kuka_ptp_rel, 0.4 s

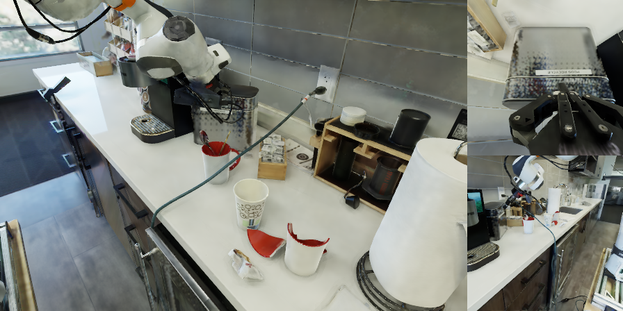R joints 10 18 1 -110 56 161 -74, 739 137 206, 56 38 -74, -56 83 0, 0. Camera 233 -585 548, 53 65 -54, 78 -62 2

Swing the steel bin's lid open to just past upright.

PTP_REL {A1 -0.05, A2 0.07, A3 0.07, A4 0.11, A5 0.01, A6 0.01, A7 0.01}
